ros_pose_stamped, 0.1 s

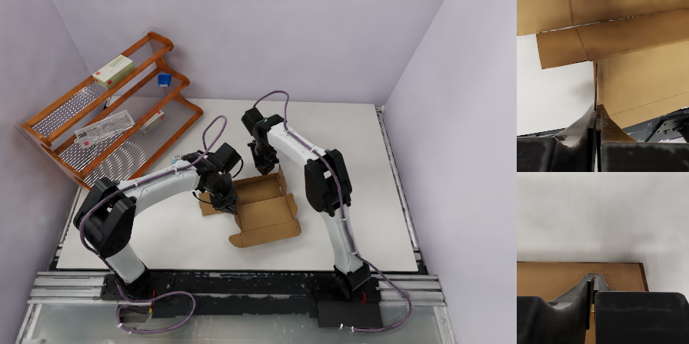R 381 -60 42, 17 3 -98, 26 -97 2, 5. L 215 35 86, 11 -31 -94, 24 -91 33, 2. Camera -184 1 969, 52 -4 -85, 0 -100 5
right_pose: {position: {x: 0.3811, y: -0.0598, z: 0.0424}, orientation: {x: -0.987, y: -0.132, z: -0.087, w: 0.003}}
right_gripper: {position: 0.0045}
left_pose: {position: {x: 0.2149, y: 0.0352, z: 0.0856}, orientation: {x: 0.977, y: 0.127, z: 0.034, w: 0.165}}
left_gripper: {position: 0.0016}

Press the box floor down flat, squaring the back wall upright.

right_pose: {position: {x: 0.3759, y: -0.0560, z: 0.0555}, orientation: {x: -0.987, y: -0.119, z: -0.107, w: 0.008}}
right_gripper: {position: 0.0039}
left_pose: {position: {x: 0.2167, y: 0.0362, z: 0.0856}, orientation: {x: 0.977, y: 0.127, z: 0.036, w: 0.165}}
left_gripper: {position: 0.0000}
